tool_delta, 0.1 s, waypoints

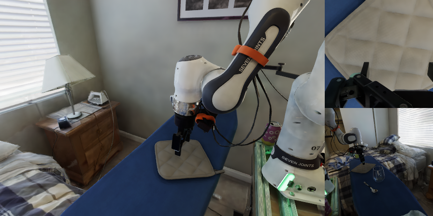R 74 416 501, -2 100 3, -49 2 -87, 88. Camera 454, -1 43 90, 100 1 0

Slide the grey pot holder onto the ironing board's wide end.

R501497500500499500500
